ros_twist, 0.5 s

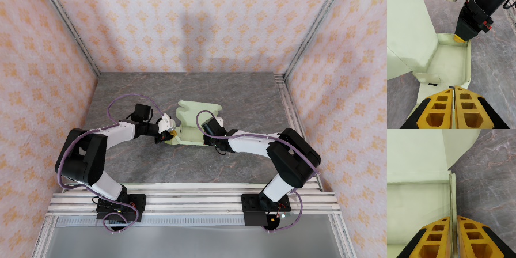R 303 -82 35, 53 16 -83, 0 -98 -19, 6. L 293 89 86, 12 -82 -56, -99 -14 -1, 0. Camera -111 2 851, 49 0 -87, 0 -100 0

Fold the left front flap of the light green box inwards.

right_twist: {linear: {x: 0.000, y: 0.000, z: 0.000}, angular: {x: 0.00, y: 0.00, z: 0.00}}
right_gripper: {position: 0.000}
left_twist: {linear: {x: 0.003, y: -0.012, z: -0.001}, angular: {x: -0.01, y: 0.00, z: 0.01}}
left_gripper: {position: 0.000}
